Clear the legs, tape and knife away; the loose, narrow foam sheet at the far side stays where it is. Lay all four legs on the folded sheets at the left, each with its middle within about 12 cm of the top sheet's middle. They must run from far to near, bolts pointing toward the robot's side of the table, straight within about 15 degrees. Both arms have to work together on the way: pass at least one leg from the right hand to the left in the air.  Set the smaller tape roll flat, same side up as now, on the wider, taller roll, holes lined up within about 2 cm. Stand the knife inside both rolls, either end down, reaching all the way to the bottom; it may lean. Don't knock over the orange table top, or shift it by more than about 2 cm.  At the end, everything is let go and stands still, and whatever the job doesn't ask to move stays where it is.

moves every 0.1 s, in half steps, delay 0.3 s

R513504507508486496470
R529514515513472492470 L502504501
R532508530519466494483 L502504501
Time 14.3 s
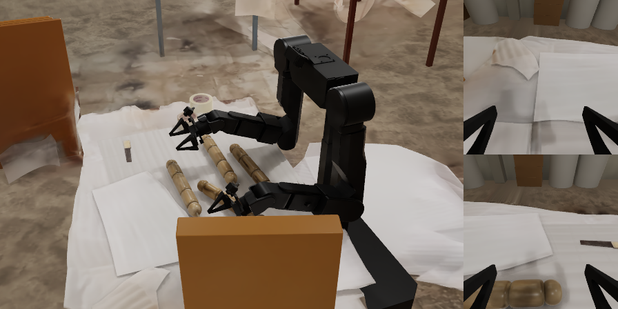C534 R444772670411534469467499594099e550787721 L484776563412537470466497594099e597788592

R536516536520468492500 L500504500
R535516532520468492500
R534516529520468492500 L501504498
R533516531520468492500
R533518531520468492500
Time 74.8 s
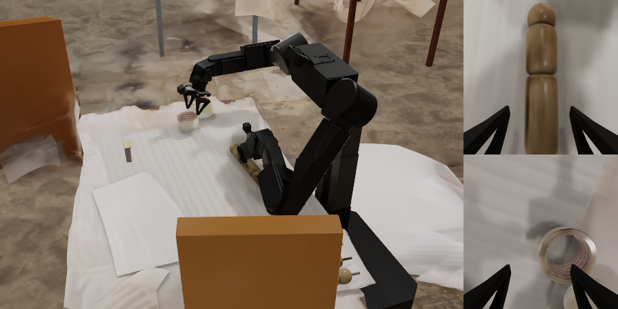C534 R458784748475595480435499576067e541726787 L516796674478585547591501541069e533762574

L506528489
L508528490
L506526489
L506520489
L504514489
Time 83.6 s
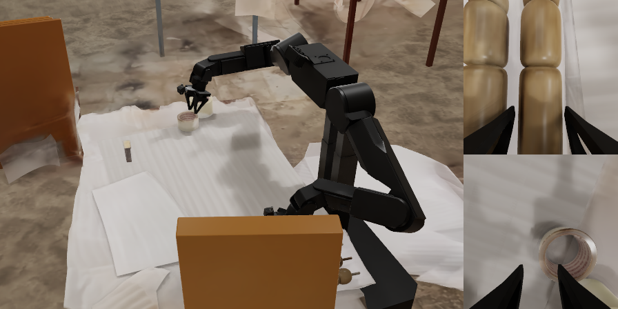C534 R458784748475595480435499576038e541727786 L533800565451586487475500597057e609735526

R496540501 L502442501
R499556504 L495422507
R496540501 L492432497
R499536497 L492442497
R496532499 L497450497
R497530497 L491450495
R497526497 L494458494
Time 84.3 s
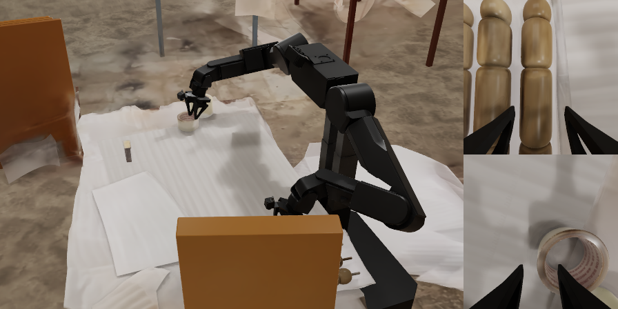C534 R458792748475595481435498576038e540729786 L534791567453588489475498597057e608732524

R497522497 L496464494e507490498
R495518496 L496468494e509494499
R497518497 L497474497
R498518495 L504482501
R498518495 L503480499
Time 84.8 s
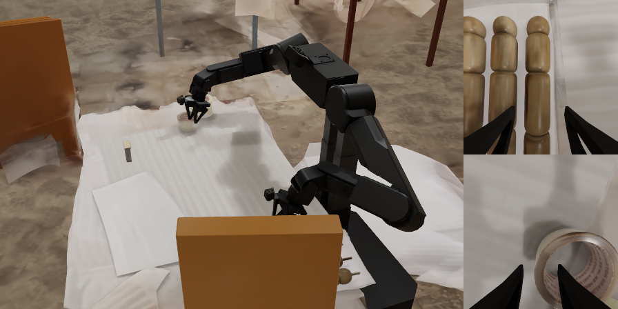C534 R457797748475595481435498576038e539731785 L533783566453587489475499597057e607729523

R498516495 L499476496
R497512497 L500482494
R497508497 L498486495
R498506495 L498488493
R498506495 L498490495
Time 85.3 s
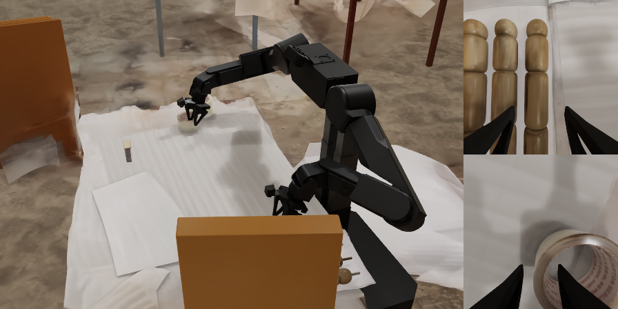C534 R457800748475595481436498576038e539733784 L534779567453588490475498597057e608728523

R498506495 L498490493
R499504496 L498490495
L498492495
L499496497
hold
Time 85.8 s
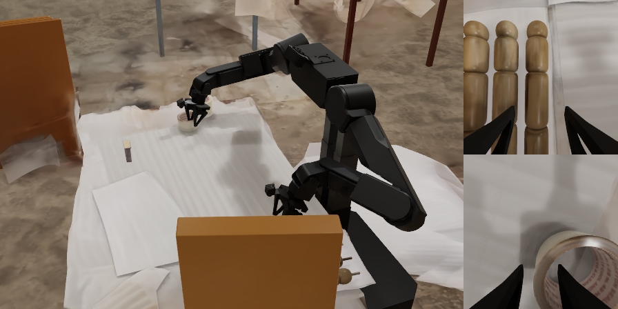C534 R457800748475595481436499577038e539734783 L534778567452587489475499597057e608727523

hold
hold
hold
R500500500500500500461
R500500500500500500461
R500500500500500500476
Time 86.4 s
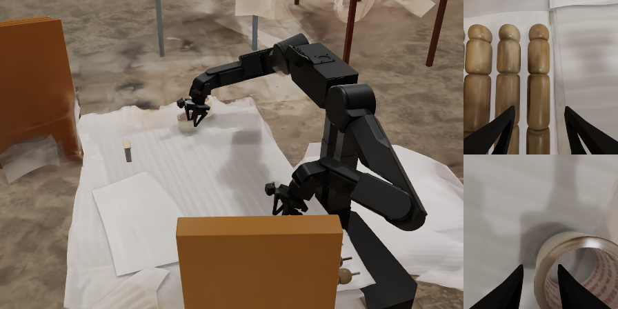C534 R457800748475595480436499577038e539734783 L534777566452587488475499597057e608727522

R500502500500500500485
R499500502500500500485
R501502503501500498485
R499458502
R499416502
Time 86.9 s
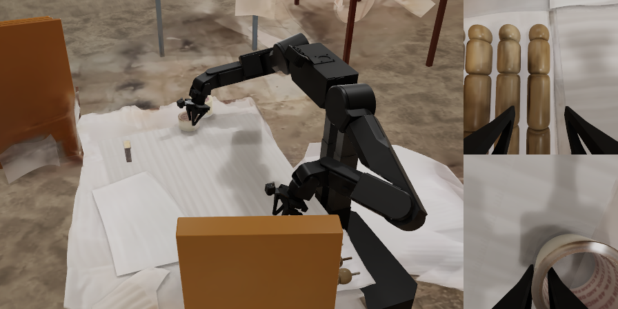C534 R457800748475595480436499577015e539734783 L534777566452587488475499597057e608727522

R500382506
R504374518504494506490
R521394537502496505490
R534412554503496503490
R538444565
R534466561e547468510
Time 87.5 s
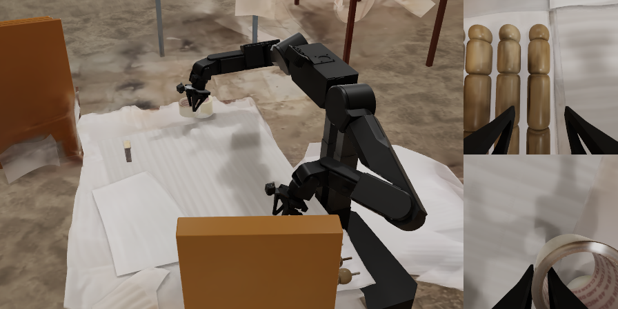C534 R459782751476595479437501578015e542725787 L534777566452587488475499597057e608727522

R535484557e543470509
R543504569
R536504566
R535510563
R525508543e522480504
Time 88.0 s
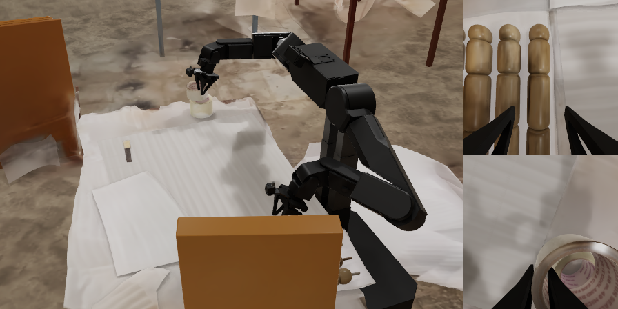C534 R467772765476595481435499576015e553718790 L534777566452587488475499597057e608727522

R520508535e515478505
R522508533
R513504534
R515506529
R517508525
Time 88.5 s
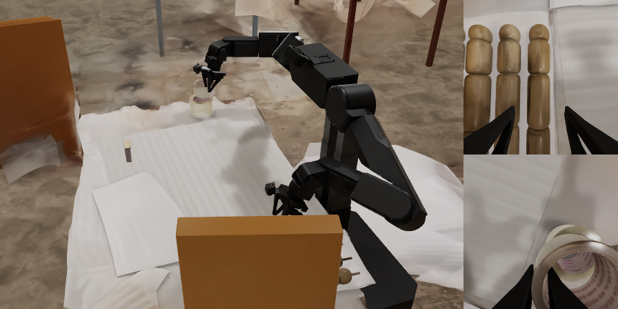C534 R474774775476595479435500576015e560718790 L534777566452587488475499597057e608727522

R514506520
R512504519
R512504519
R512504519
R511504517
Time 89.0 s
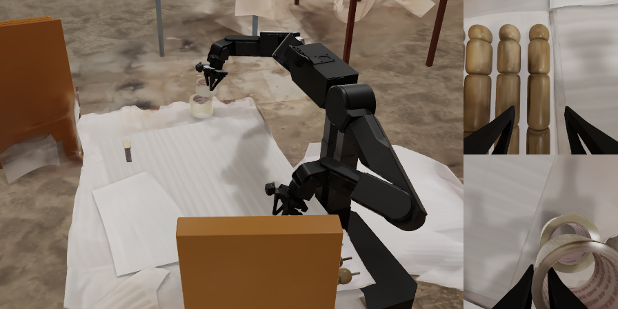C534 R476775780475595479436500576015e562718790 L534777566452587488475499597057e608727522

R509502512
R508500507
R505498504
R505498504
R505498504
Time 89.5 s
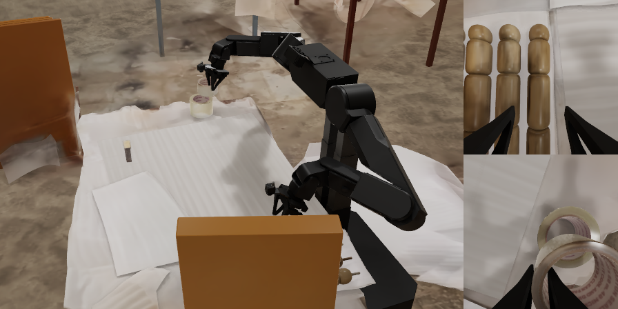C534 R477776782475595480436500577015e563718790 L534777566452587488475499597057e608727522

R505498504
R504498501
hold
hold
hold
hold
